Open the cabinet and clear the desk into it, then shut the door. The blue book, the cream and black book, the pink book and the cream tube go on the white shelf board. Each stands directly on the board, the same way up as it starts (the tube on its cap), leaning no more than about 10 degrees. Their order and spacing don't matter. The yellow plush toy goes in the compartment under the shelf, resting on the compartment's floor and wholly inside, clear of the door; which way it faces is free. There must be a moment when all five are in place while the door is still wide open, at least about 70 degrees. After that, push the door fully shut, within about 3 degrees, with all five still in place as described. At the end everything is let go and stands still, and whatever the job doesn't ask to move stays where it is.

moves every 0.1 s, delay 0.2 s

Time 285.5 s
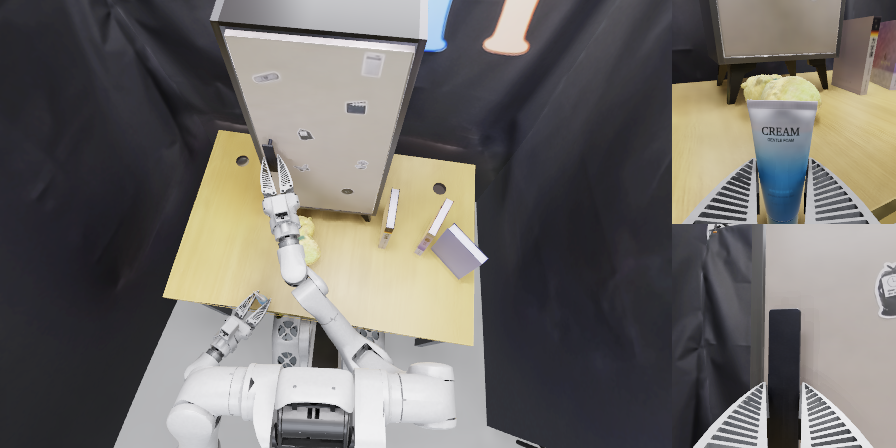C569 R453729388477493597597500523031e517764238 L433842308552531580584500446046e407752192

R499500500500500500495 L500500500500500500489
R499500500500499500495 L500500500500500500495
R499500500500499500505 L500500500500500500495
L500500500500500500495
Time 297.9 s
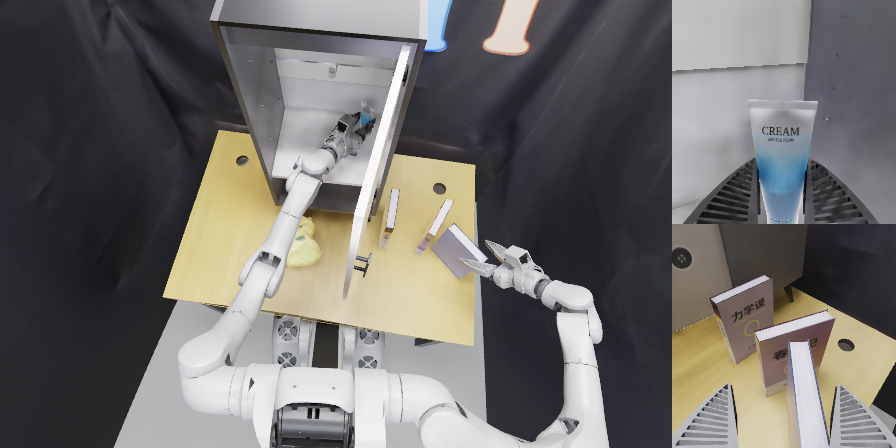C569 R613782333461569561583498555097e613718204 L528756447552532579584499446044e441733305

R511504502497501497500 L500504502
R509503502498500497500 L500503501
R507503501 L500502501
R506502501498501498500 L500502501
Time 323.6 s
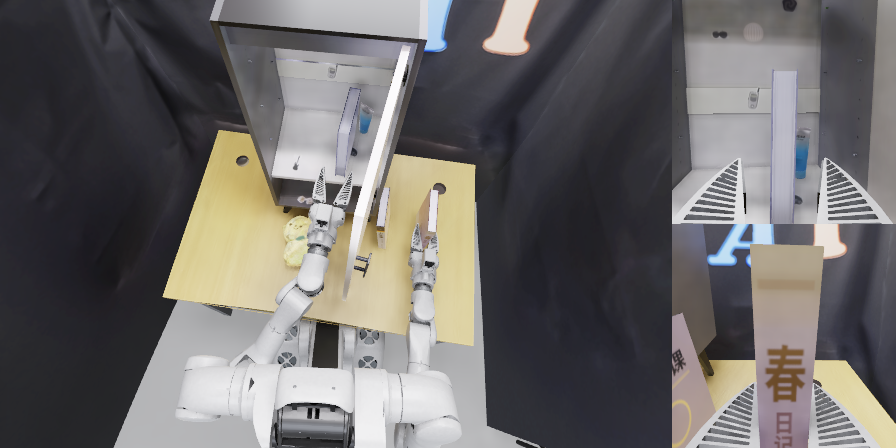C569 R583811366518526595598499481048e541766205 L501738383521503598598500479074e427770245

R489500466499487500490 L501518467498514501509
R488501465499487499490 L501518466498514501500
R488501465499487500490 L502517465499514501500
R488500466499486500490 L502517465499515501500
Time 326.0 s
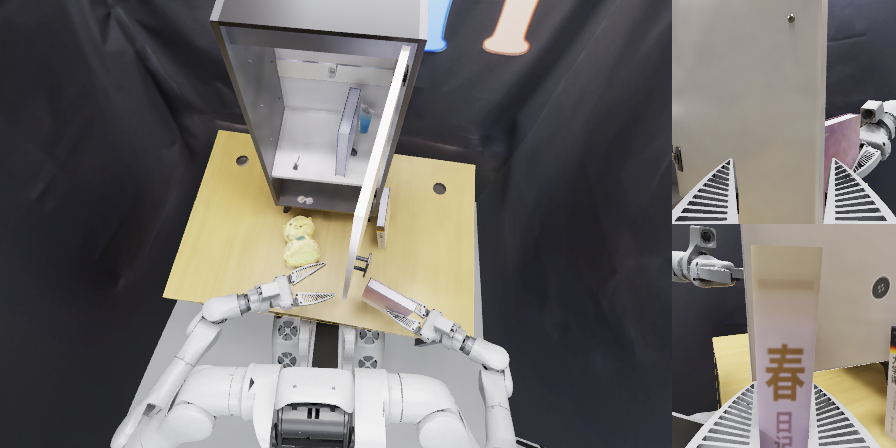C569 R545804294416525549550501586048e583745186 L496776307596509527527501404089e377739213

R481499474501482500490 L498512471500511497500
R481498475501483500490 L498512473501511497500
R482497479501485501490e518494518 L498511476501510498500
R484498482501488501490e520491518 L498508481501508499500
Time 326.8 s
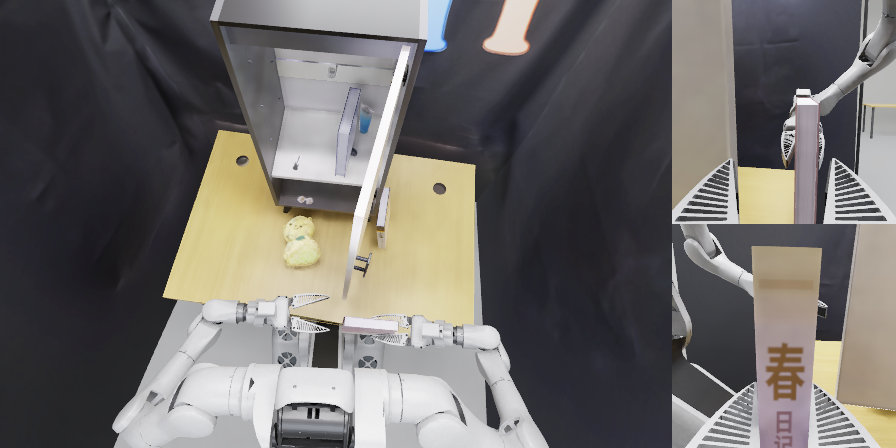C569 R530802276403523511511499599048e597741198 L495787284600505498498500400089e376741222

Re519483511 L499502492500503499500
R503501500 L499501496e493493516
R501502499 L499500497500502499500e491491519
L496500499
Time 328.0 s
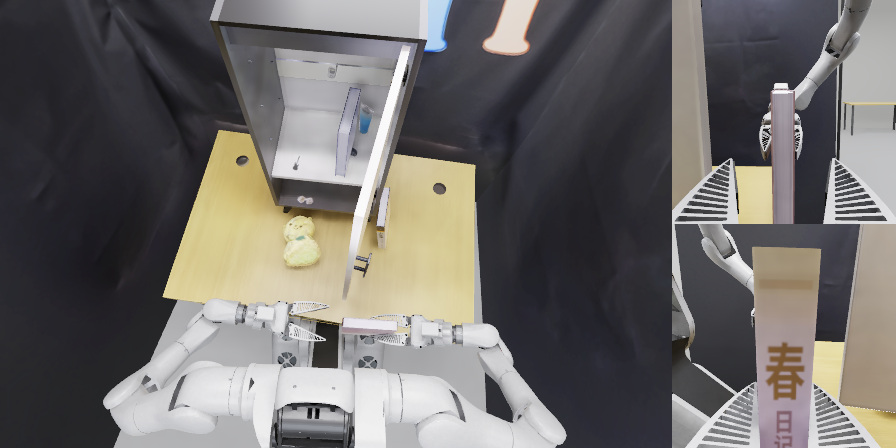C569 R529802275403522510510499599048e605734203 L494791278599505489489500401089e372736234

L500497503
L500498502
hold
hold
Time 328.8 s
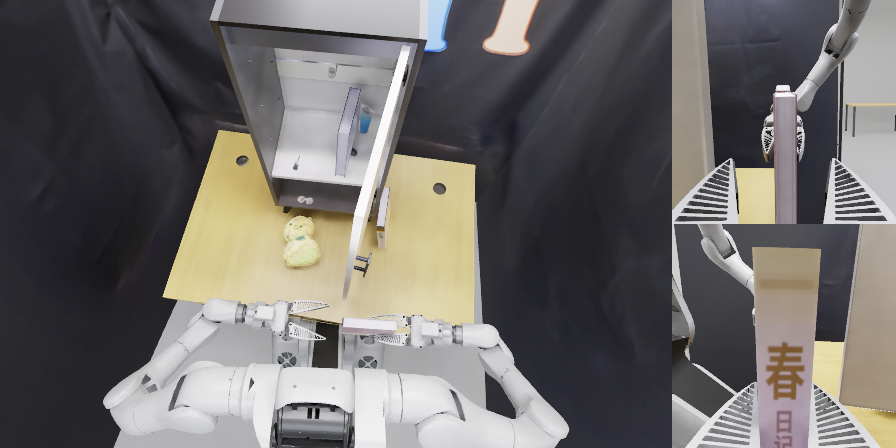C569 R529802275403522510510499599048e607732205 L494790279599504490490501401089e373737234

L534507498
L535505499
L533503499
L529501499e509512504
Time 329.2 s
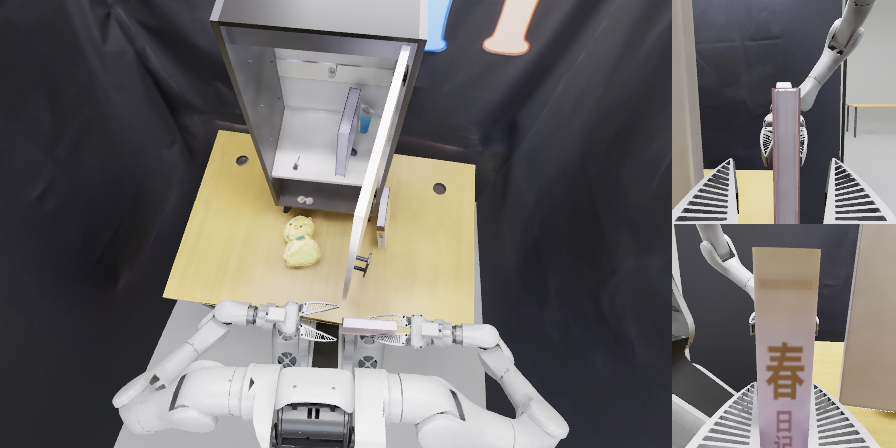C569 R529802275403522510510499599048e607732205 L504793278599504490490500400089e376741234

L523501499
L518501500
L515501499
L513501498
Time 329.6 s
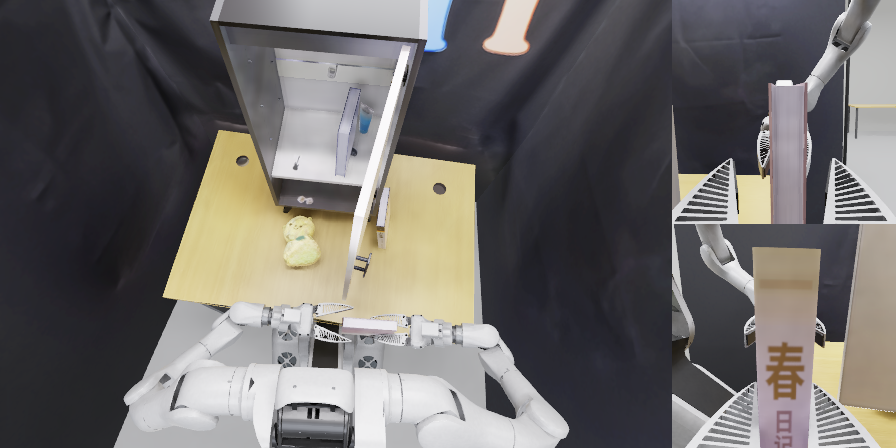C569 R529802275403522510510499599048e607732205 L514793277599504491491500400089e379746234

L510502498
L509502499
L508502499
L507502498
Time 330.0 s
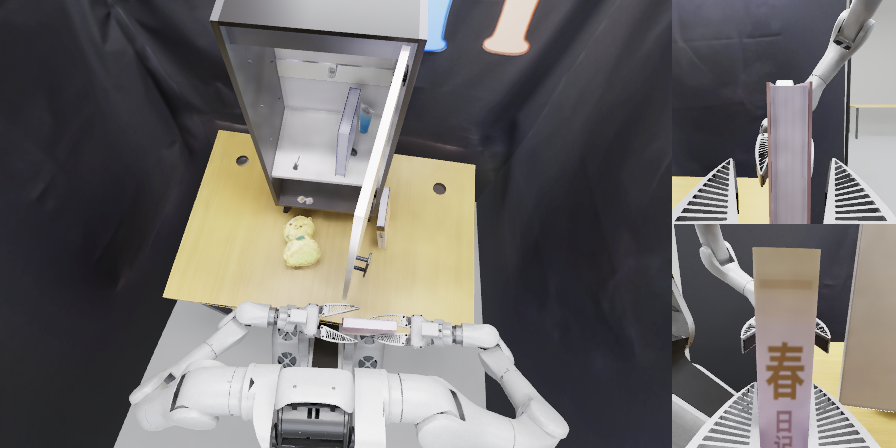C569 R529802275403522510510499599048e607732205 L518793277599503491491500400089e381748235

L507502498
L506502498500501501460
L505501499500501501460
L503502499500501501460
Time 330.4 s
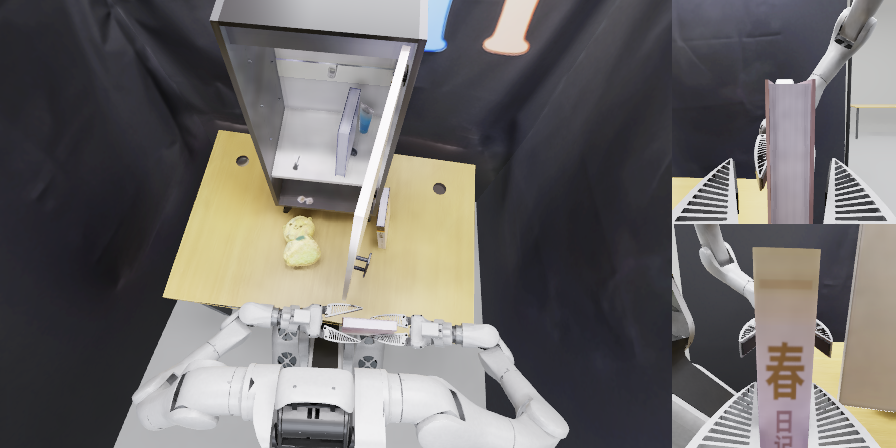C569 R529802275403522510510499599048e607732205 L521793277599503491491500400080e382749235

R499500496 L502502500501501501460
R499500496 L502501499501500501460
R499501496 L502501498500500501460
R499501495 L501502498500500501460
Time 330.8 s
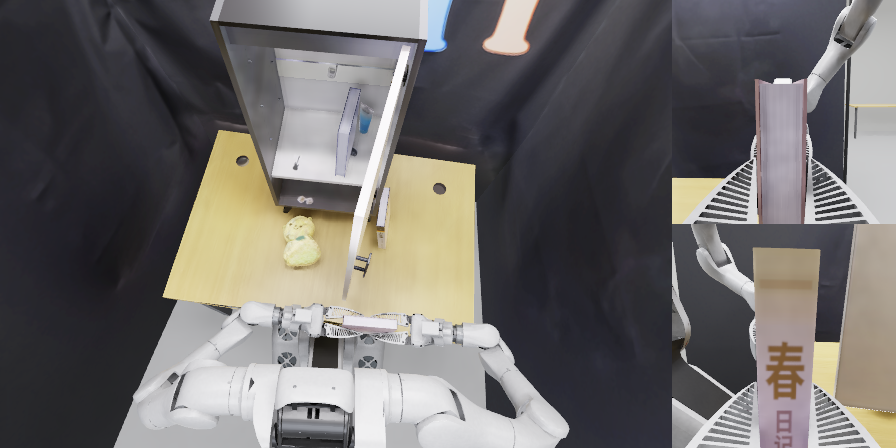C569 R530802277403522512512499599048e607732205 L521793277599504490490500401045e382750235

R499501495 L501502499
R499501495 L501501499
R499501496 L501501499
R499501496500499500540 L501502499
R500500495500499500540 L501502498
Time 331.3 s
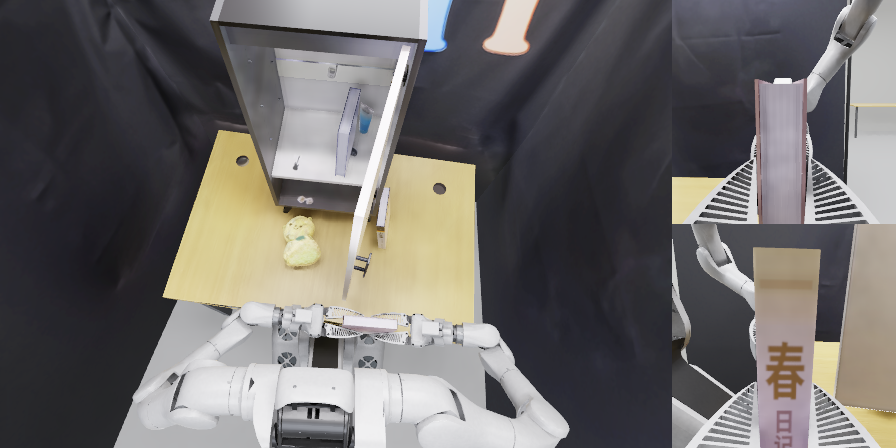C569 R530802277403522511511499599048e607732205 L521793277599504490490500400045e382749235

R500500495500499500539 L494501499
R501501497499499499513e504495505 L486499500
R506501498e506493506 L474497501
R511500498 L466498502
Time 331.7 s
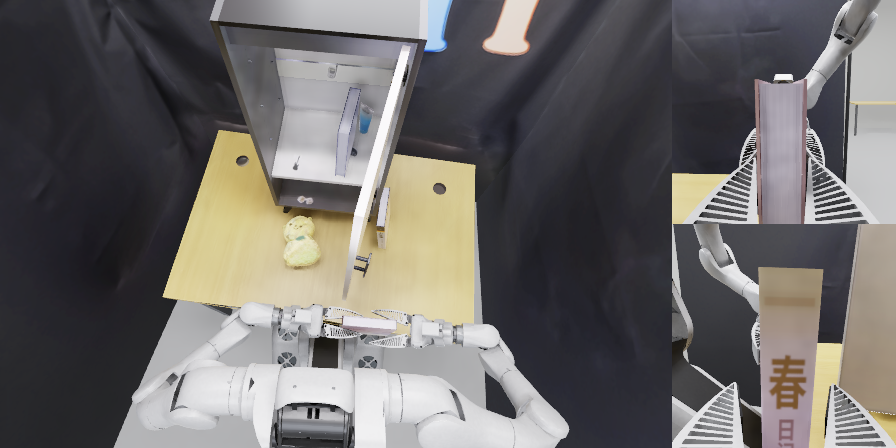C569 R529802276403522511511498599087e607732205 L520794276599506490490500401045e381748235

R513500498 L464499501
R514499498 L464500503501499499490
R515499497 L464500505501497499490
R516499498 L464500506501496499490
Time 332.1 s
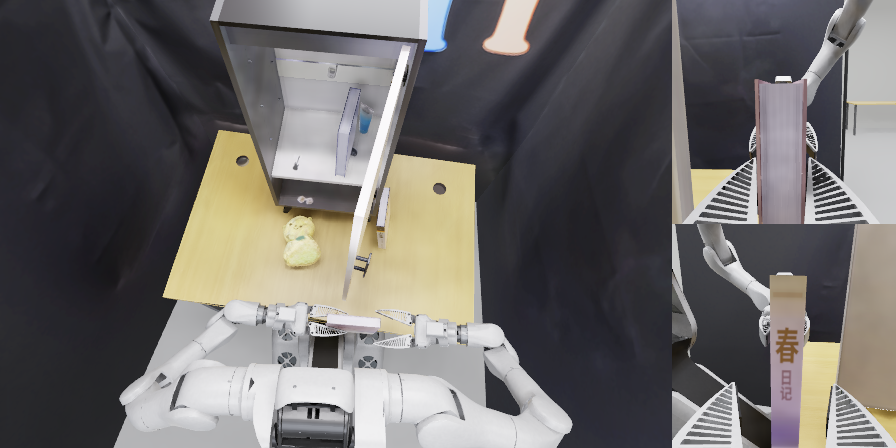C569 R533801275403522510510499599089e609730207 L507794278599505490490501400045e377743235

R516499498 L464500506502494499490
R516499499 L464500509502493500490
R516499499e505493505 L465500509502492499490
R512500505500504499500e505492503 L466499512503491499490
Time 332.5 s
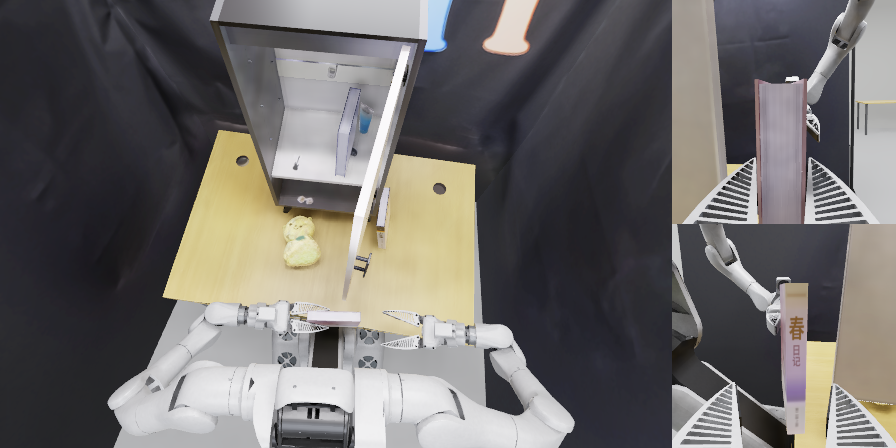C569 R539800275403522510510499599089e609729207 L493794282600504497497503400045e373738233

R509502509501506499500 L467497514503489499490
R508503510500507499500 L468496515502489499490
R503504514500509499500 L474490518501488499490
R499505515500510499500 L479483524501486499490
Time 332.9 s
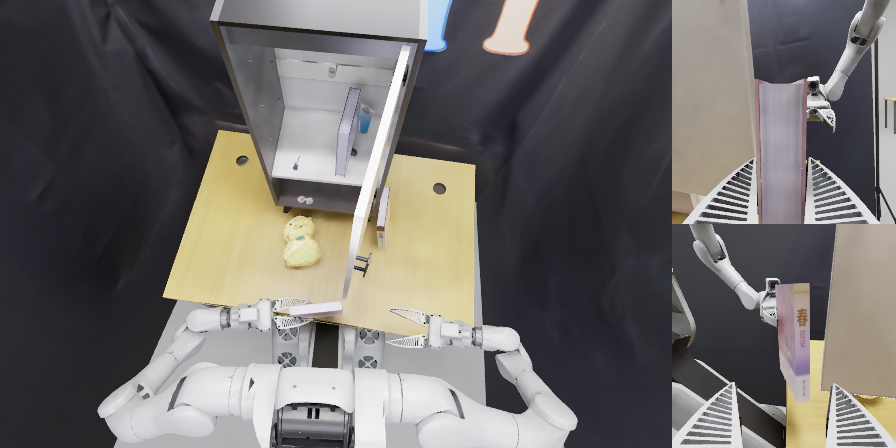C569 R543799277404522516516498599089e610726207 L480794288599503511510507401045e371734229

R497506511500508499500 L484480520501487499490
R497506511500508499500 L490479518500488499490
R496506514501509499500 L494476520500487499490
R496507513500509499500e491505482 L496480517499488499490
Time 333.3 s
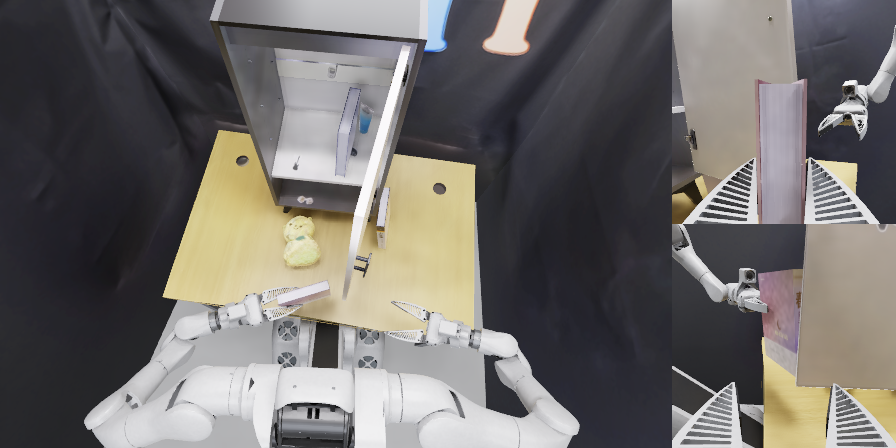C569 R543800284407523529529496596089e610725204 L471787299595503530530509405045e369728224

R497507513500509499500e490506480 L499480516499488499490
R497508513499510499500 L501477519499488499490
R497507513499510499500 L501476520499488498490
R497506512500509499500 L502476519498488499490
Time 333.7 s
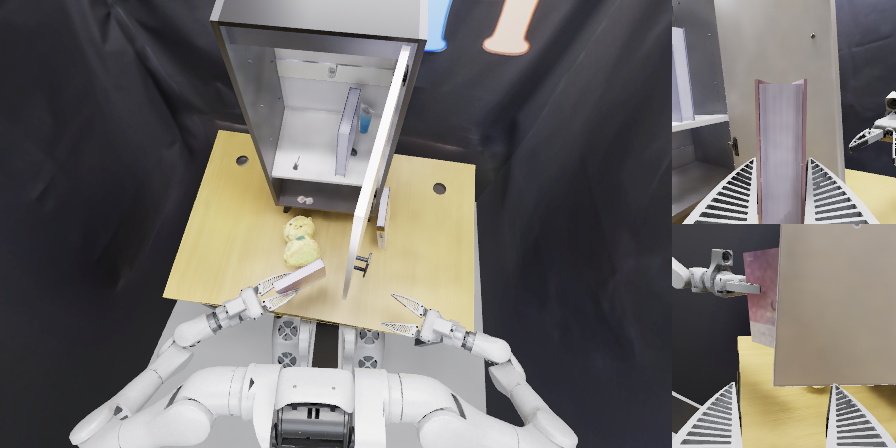C569 R542802291412523541541494591089e607727199 L469778310588502548548508413045e367721218

R498507512500509499500 L503474521498487499490
R498507514500509499500 L505474519499488499490
R498507514500509499500 L505475520499488499490
R498507515500510499500 L505472522499487499490
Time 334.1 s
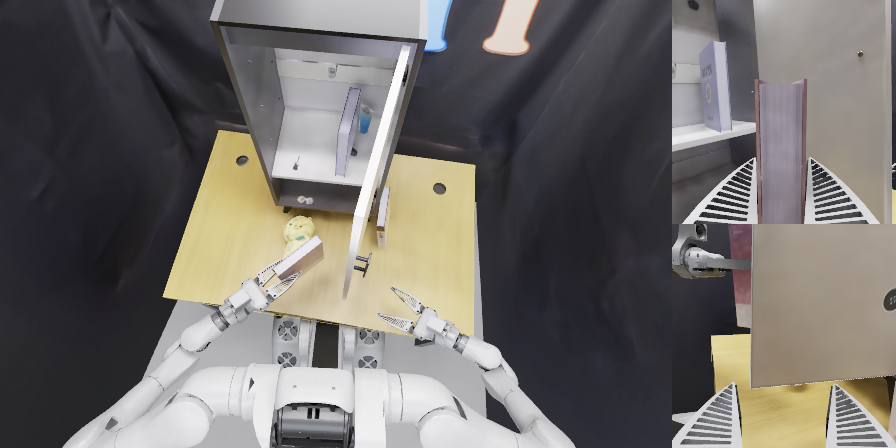C569 R541804298419524553553493585089e605727195 L470768320577502564564506423045e367717211

R498507515500510498500 L505471523499488499490
R499505507500505499500 L504481513500493500490
R500506507499505499500e491506491 L504481513501493500490
R500508512500508499500 L504475520500489500490
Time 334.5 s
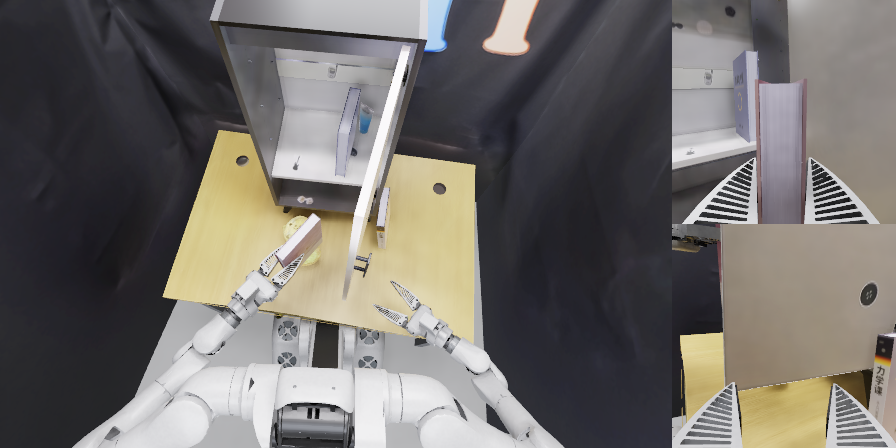C569 R540805304426524563563492577089e602729191 L471758329565503576576504435045e368717207

R500506516500510499500 L506468524500488499490
R499505510500506499500 L505477515501493499490
R499506508500505499500 L504476516501493500490
R499508512500508499500 L504473521500489500490
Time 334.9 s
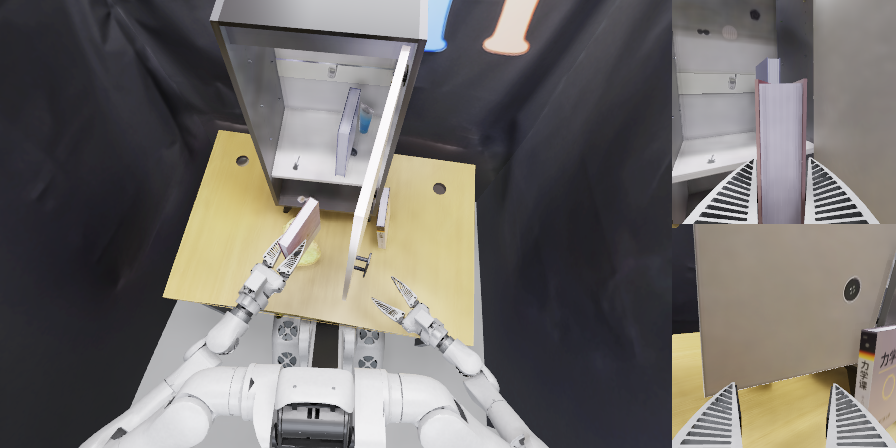C569 R540807309433524570571491570089e598731188 L472751336553504585585502447045e370721207

R498507515500509499500 L506465525501488499490
R499505509500506499500 L503472518502493500490
R500506509500506499500 L503471519503493500490
R500508512500507499500 L503472523501490499490
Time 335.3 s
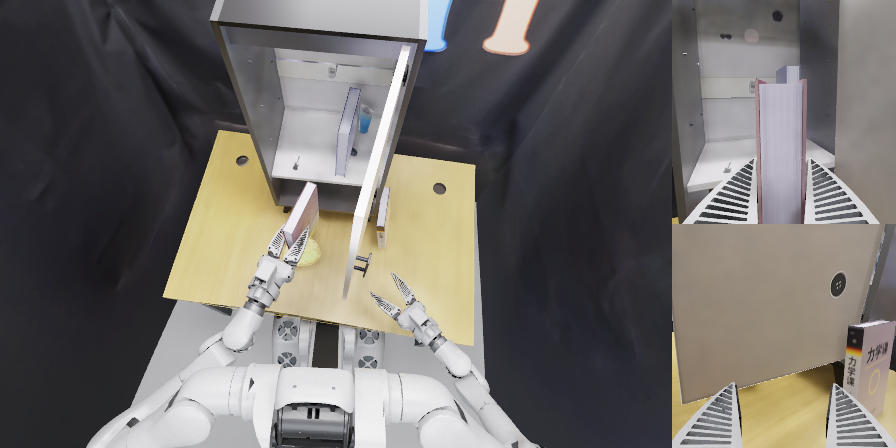C569 R540808313441524577577490562089e594734185 L474743343540505591591501460045e373731213

R499507515500508499500 L504463529502489499490
R500505511500506499500 L501467522503492499490
R500506511500506499500 L502470525503494499490
R500508514500508499500 L503477531502493499490
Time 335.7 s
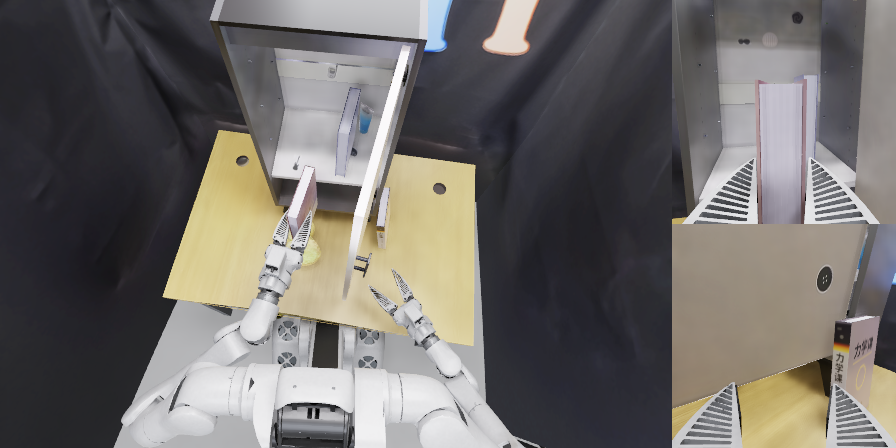C569 R540810318449524582583489555089e591737184 L475736352528507596596501472045e381747226

R500507516500510499500 L504476535502493499490e549538545
R500507516500510499500 L502481538502495500490e543528536
R500508516500509499500 L502487539502497499490
R501508517500509499500 L503493538
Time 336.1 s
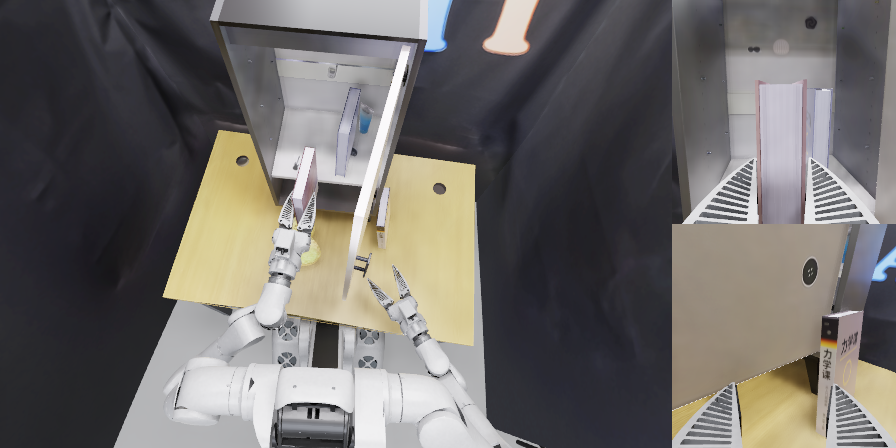C569 R540812323459525588589489544089e585741183 L478730363520506598598500480045e395760241

R502507517500510499500 L504495537
R502507517500510498500 L505497537e517503526
R502508516500509498500 L505498537e517502525
R502508517500509499500 L502497538
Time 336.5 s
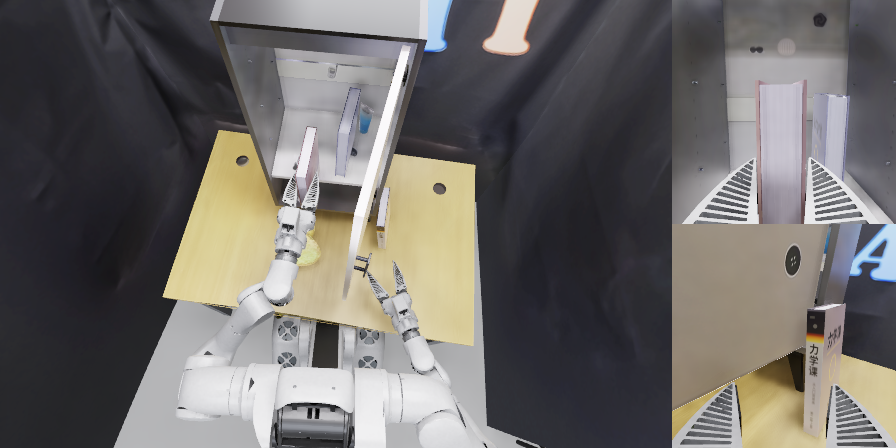C569 R541815330472525593594488532089e578746183 L480728378518505598598500482045e404763252

R502508517500510499500 L501496539
R502508516500510499500 L501493538
R503508516500510499500 L502493538
R503509517500510499500 L503493538
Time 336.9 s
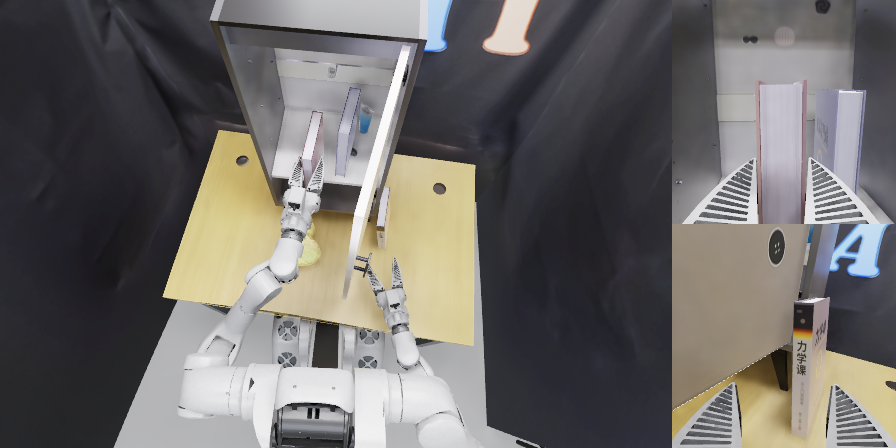C569 R541818336485525596597487519089e570751184 L483730392519506598598500481045e409763261

R502509516500510499500 L503494537
R502508516500509499500 L503495534
R502507515499508499500 L502495529
R502506512499507499500 L502495524
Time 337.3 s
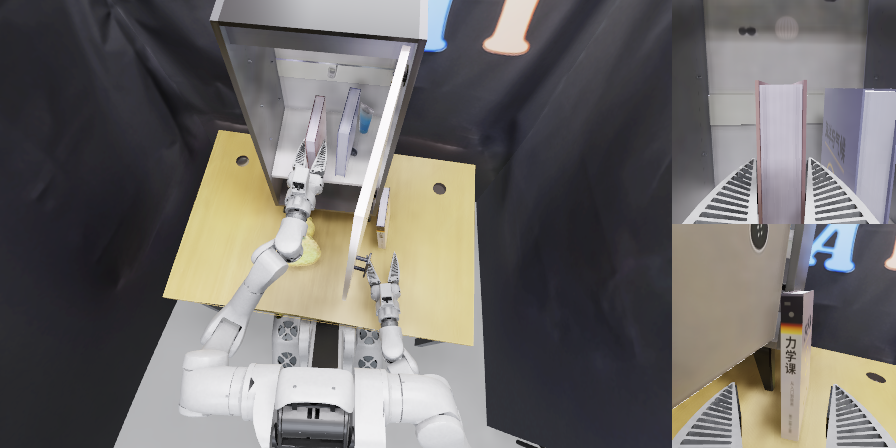C569 R542821342499525597599486505089e561757188 L485731407518506598598500482045e413760271

R501505509500506499500 L501495519
R501505507500504499500 L501495513
R501505507500504499500 L500497507e506501502
R502505508500504499500 L500499504
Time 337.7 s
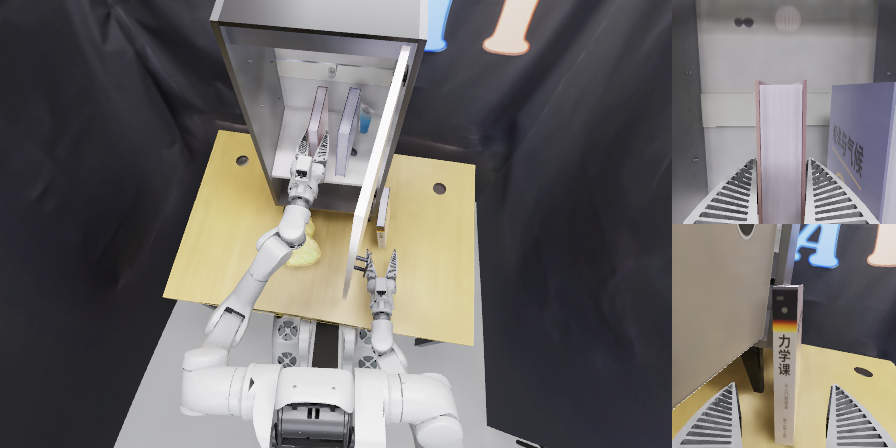C569 R543823346508525597599486496089e554760191 L486732415518506598598500482045e415758276

R501505507499504499500 L499501502
R501504506499504499500e485504506 L498501501
R500504505500503499500e486503505 L499500501
R501505505500503499500 L499500501
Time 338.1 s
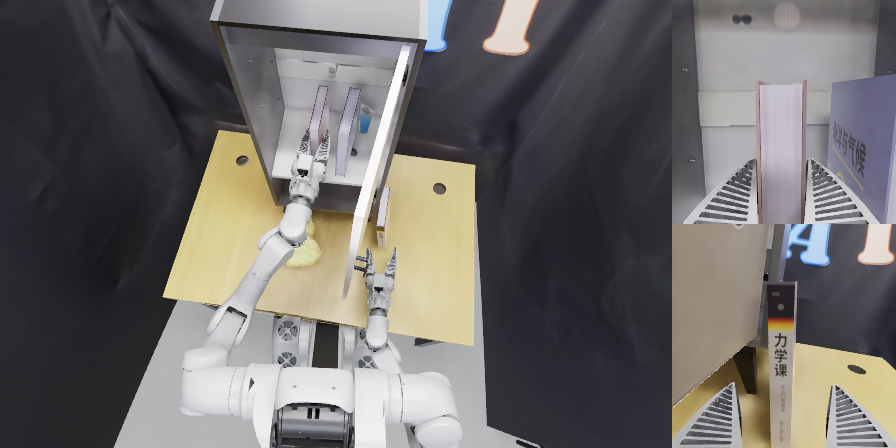C569 R544824349513525596598485490089e550762194 L487733416518506598598500482045e416758276

R503503506500504499500 L499501501
R502502506500503499500 L499501501
R500503503 L499499501
R500502500 L499498501
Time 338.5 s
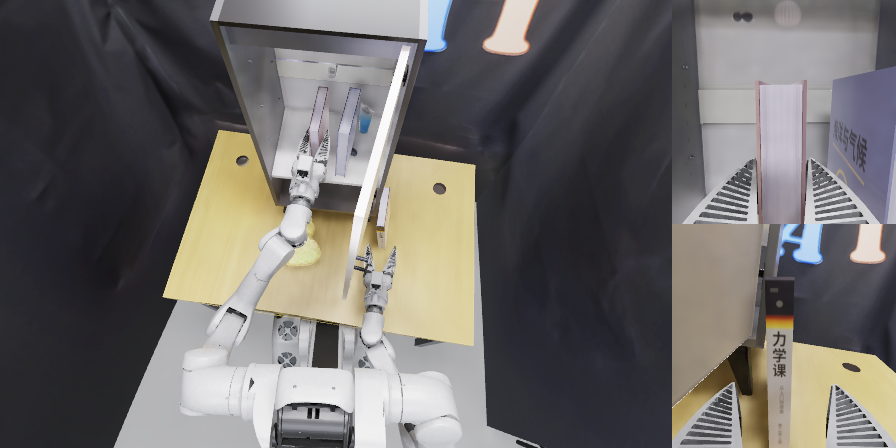C569 R544825351518524595598485486089e546763197 L487734416518505598598499482045e416758275

L499498501
R500502499 L499498501
R500502499 L499498501
R500502499
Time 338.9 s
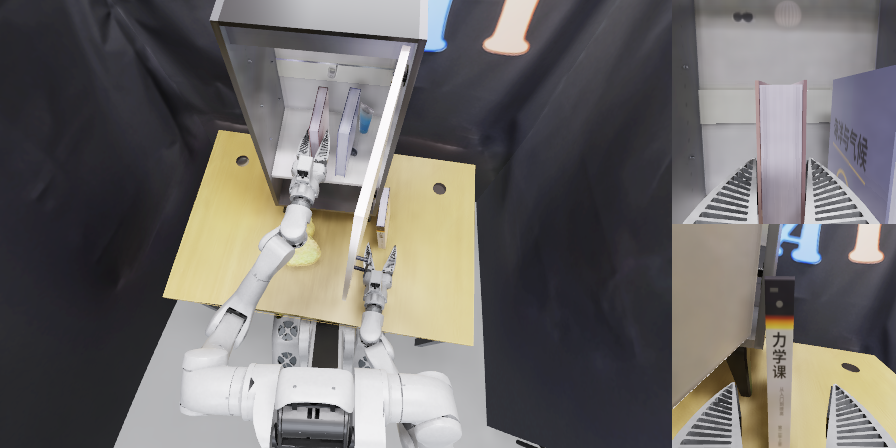C569 R544825352518524595598485485089e545763197 L487735416518505598598499482045e416759275

hold
hold
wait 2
R501504513 L500499500500500500523
R502507526499501500500 L500499500500500500523
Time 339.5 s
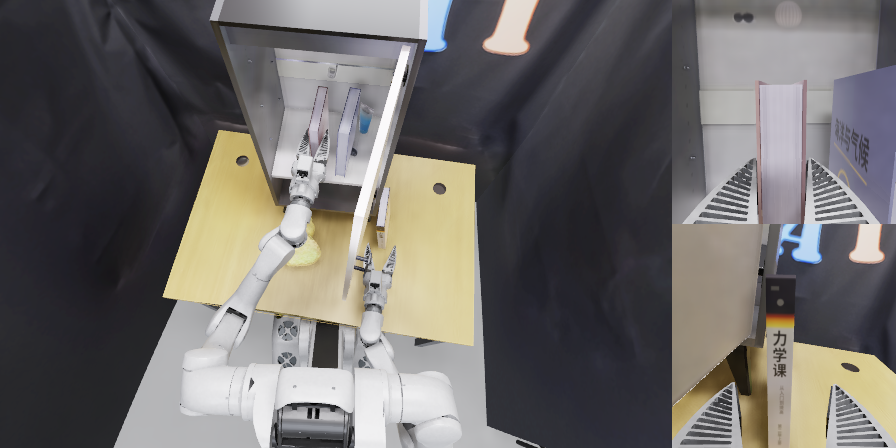C569 R544825352518525595598484485089e545764198 L487734417518505598598500482045e416759275

R503505534 L500500500500500500521
R505505536 L500502500499500500505
R507505536501501501500 L498500487
R509504536 L497499475
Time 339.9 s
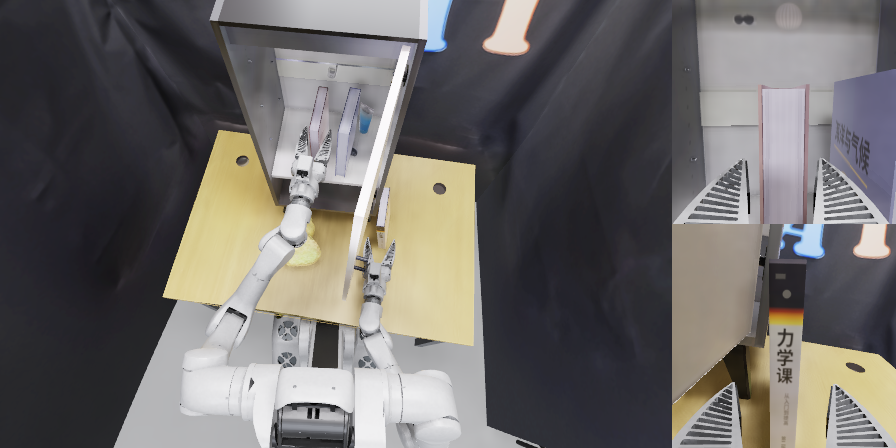C569 R545829361519526595598484485089e544767206 L486734417518504598598500482066e415759275

R508503536 L496502469
R509503536501502501500 L497505468
R507500523501502501460 L497505468
R504496511501501500460 L497504469
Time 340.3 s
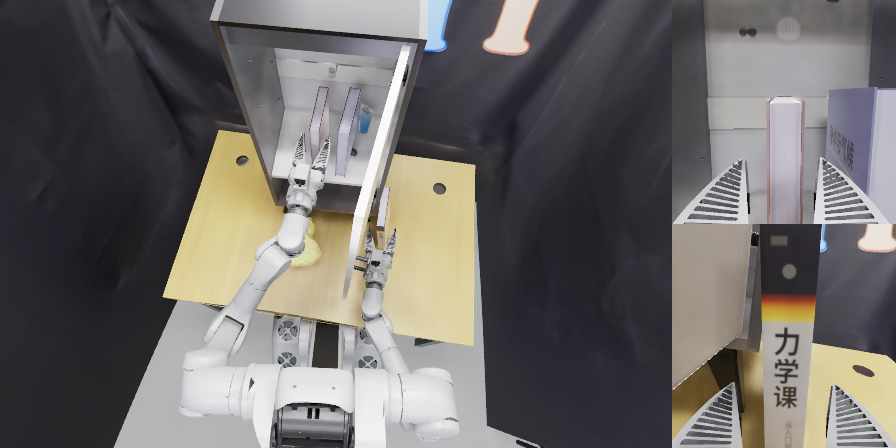C569 R547833373520526594597484484089e543770217 L485731408518503598598500482067e413761270

R503497503500500500460 L497504469
R503497502500500501460 L497504468
R502498502501500501460 L497504468
R503498501501500500460 L497504468
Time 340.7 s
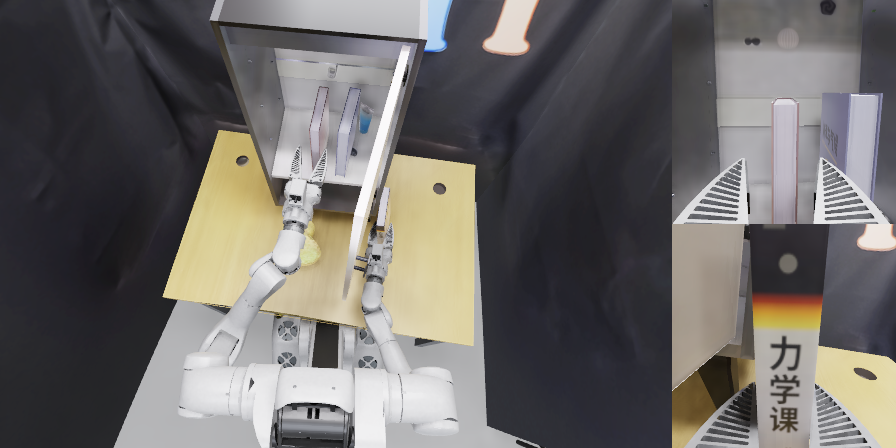C569 R548833377520526594597484484051e542770222 L483730395518503598598500482067e411763262

R503498501 L499505481
R502498501 L501507493e503503492
R505487499501500506490 L501506498e504502496
R510476497502500512490 L499504499
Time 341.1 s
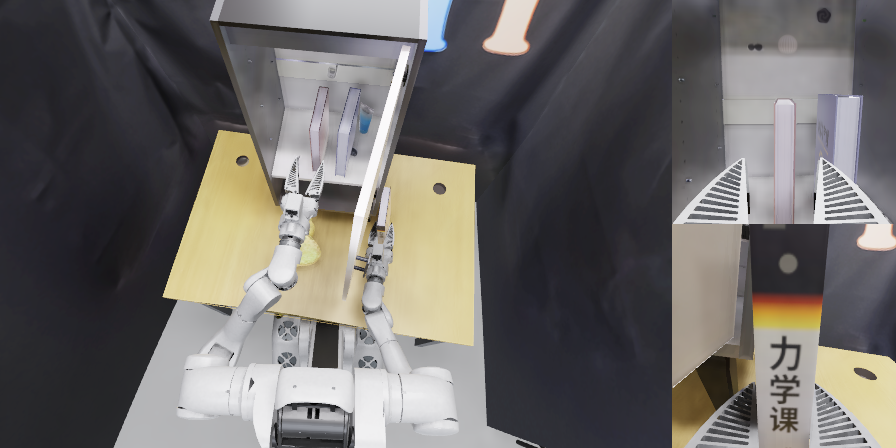C569 R549833377520526594597484484051e542770221 L481729386518504598598500482067e409764255

R508473495502500509490 L499503500
R502479494500500504490 L500504500
R500483495 L500503500
R501490497 L500502500
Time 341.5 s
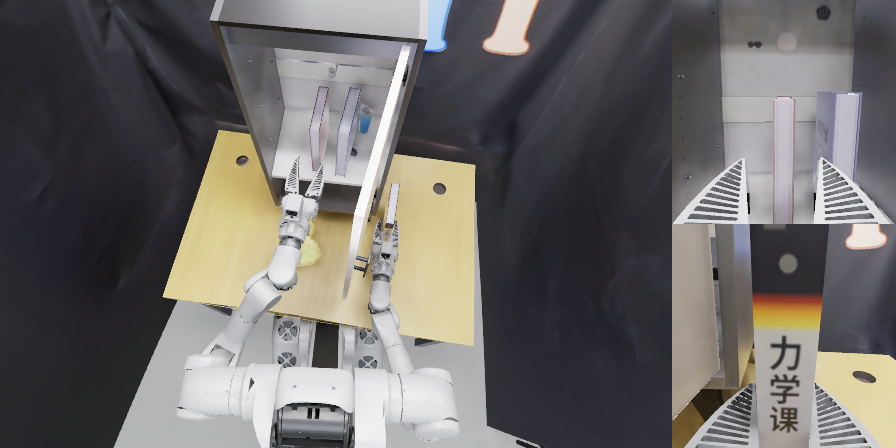C569 R551824377518526595598496483051e544770217 L481730386518505598598500482067e409765254

R501492498500500501490
R502492498
R501491498501500501490
R501493498e497499495
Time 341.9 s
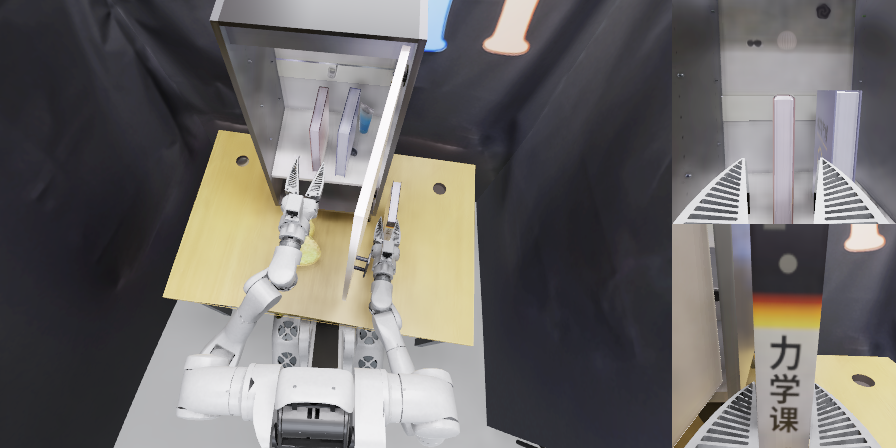C569 R551819376517526595599497483051e545769214 L481730386518505598598500482067e409765254

R501494498
R499494498500500501490
R499494498
R500494499
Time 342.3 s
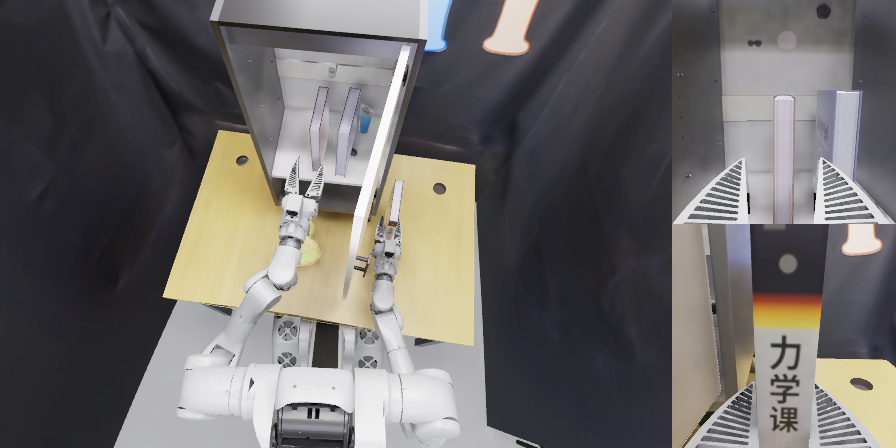C569 R552816375517526595599499483050e545769212 L481730386518505598598500482067e409765254

R500496499
R500498499
hold
hold
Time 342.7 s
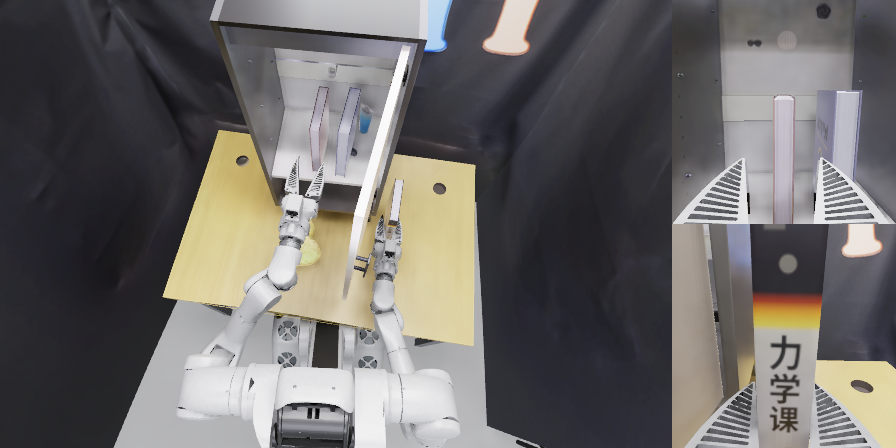C569 R552814375517526595599499483050e545768212 L481730386518505598598500482067e409765254

hold
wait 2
R502498486500495500490 L503507488500505501524
R504497472500490500490 L507514475500511502524
R505498464501488499490 L510517468500513502512
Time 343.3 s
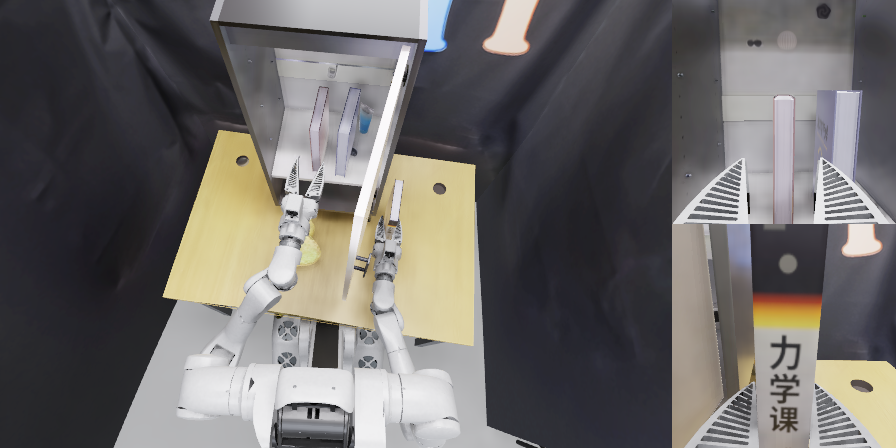C569 R552814374515526595599499484050e546768210 L481731385519505598598500481072e408764253

R503499463501488499490 L510519468500513502500
R503499463500488498490 L510519468500513501500
R502498463500488498490 L510519467500513501500
R502498463500488499490 L511520466499514501500
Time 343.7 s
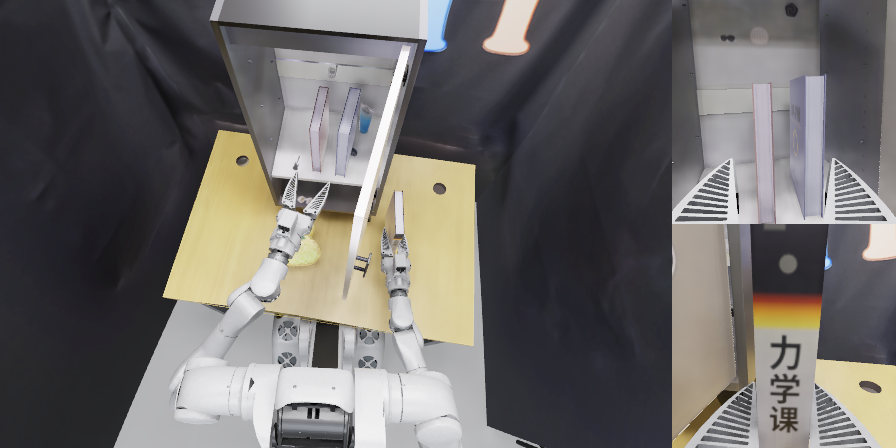C569 R553812361500525597600499500050e557763198 L483737374535505593593503464089e394759240

R503498463500488499490 L511520466499514502500
R503498463500487499490 L510520467499513502500
R502499463500487499490 L509521468499513501500e485478473
R502500462500488499490e517481484 L509521468499513501500e488480476
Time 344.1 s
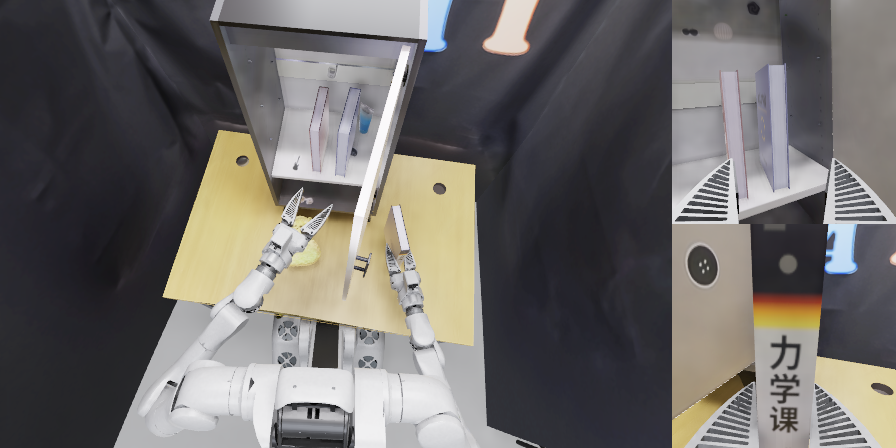C569 R554810347484524596598497518050e567755188 L487743361552506585585505447089e382749228

R501500462500487499490e515482487 L507521468499512501500
R501499463500487500490 L506520468500512501500
R501499463500487500490 L506520469500512501500
R499499463500486499490 L505519469499512501500
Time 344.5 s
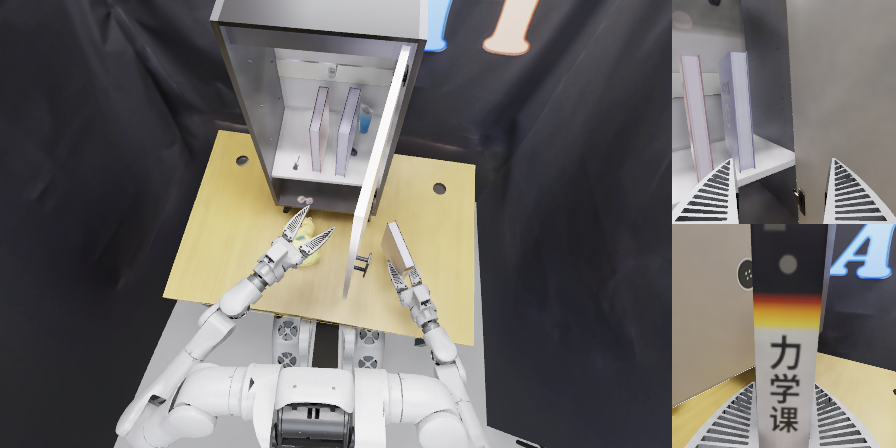C569 R554809333466524591593496536050e575747182 L490751348567507574573506432089e377741219

R498499464500486499490 L505518469499512501500
R497498464500486500490 L505518469499512500500
R496497465500485500490 L505517469500512500500
R494497465500484500490 L504516469500512499500
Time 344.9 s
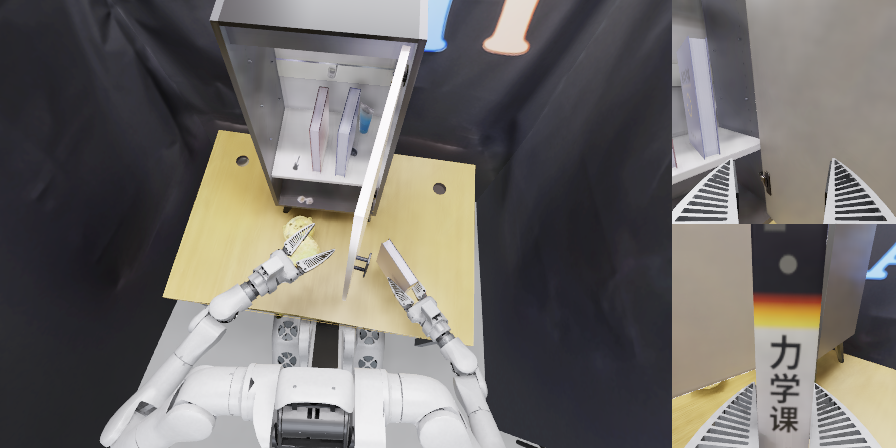C569 R553808318449524582584495554050e582741181 L492758335579509560560507420089e373734216

R493497466500484501490 L503516470499512499500
R491497467500484501490 L503516471499512500500
R490496469500484500490 L503515471500512500500e499500502
R487496471500483501490 L503515470499511499500e501502502
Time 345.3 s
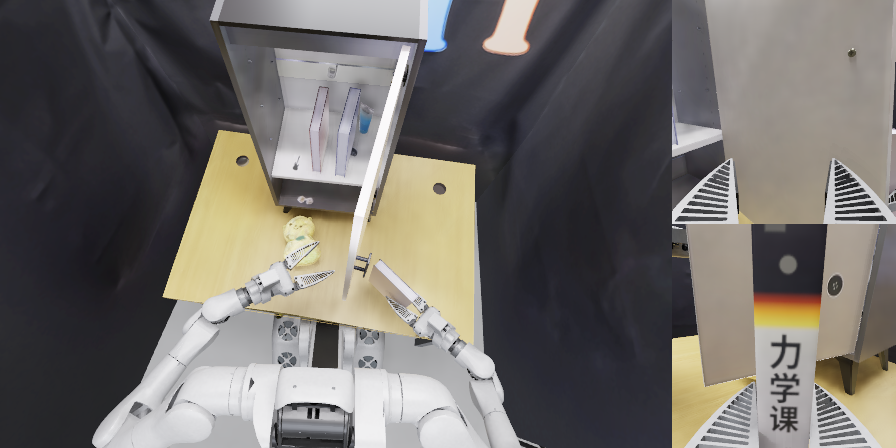C569 R549807304430524568569496572050e588738183 L493766322589510545545506411089e372731216

R485496471500482502490 L503515471499511499500
R483496472500482502490 L503514471500512499500
R483495474500482501490 L502514472500512499500
R483495474500482501490 L502514473500511499500
